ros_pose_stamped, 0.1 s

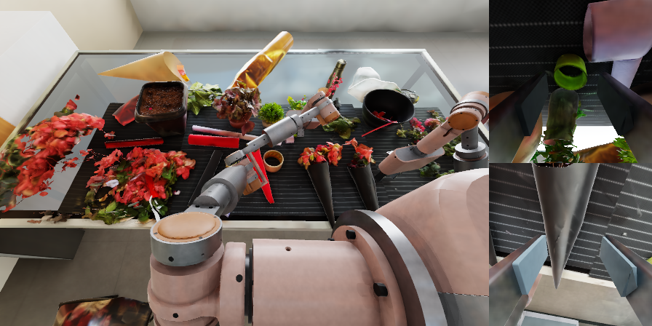R 324 -173 125, -1 0 -100, 23 -97 0, 51. L 598 99 44, 33 -1 -94, 1 100 -1, 46. Camera 8 320 757, 50 2 -87, 2 -100 -1
right_pose: {position: {x: 0.3238, y: -0.1732, z: 0.1250}, orientation: {x: 0.993, y: 0.114, z: -0.005, w: 0.001}}
right_gripper: {position: 0.0508}
left_pose: {position: {x: 0.5982, y: 0.0989, z: 0.0439}, orientation: {x: 0.003, y: 0.986, z: -0.006, w: 0.169}}
left_gripper: {position: 0.0460}

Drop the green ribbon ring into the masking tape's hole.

right_pose: {position: {x: 0.3238, y: -0.1731, z: 0.1251}, orientation: {x: 0.993, y: 0.114, z: -0.005, w: 0.001}}
right_gripper: {position: 0.0499}
left_pose: {position: {x: 0.6001, y: 0.0994, z: 0.0328}, orientation: {x: 0.005, y: 0.985, z: -0.006, w: 0.170}}
left_gripper: {position: 0.0444}
